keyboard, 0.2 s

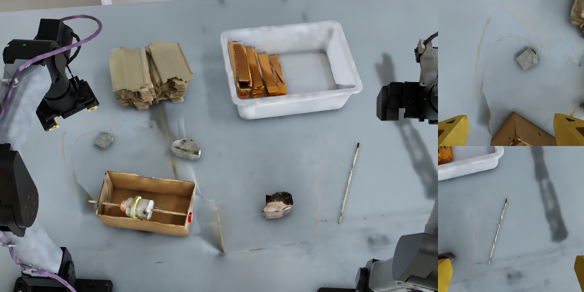R 354 749 539, 1 88 47, 100 1 -4, 93. L -308 873 614, -4 98 21, 86 -8 50, 63. Camera 1053, 0 85 52, 100 0 0

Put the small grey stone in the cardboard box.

L> d8 f26 w11 k3 q7 l2 x3
